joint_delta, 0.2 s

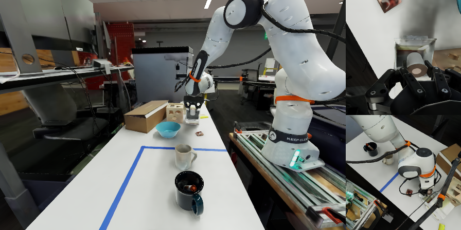R joints -16 28 -39 -131 7 165 49, 291 -510 141, -8 -32 -94, 96 -27 1, 45. Camera 498 482 496, -5 -93 -36, -100 6 -1

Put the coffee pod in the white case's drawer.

R414582574556528538467460
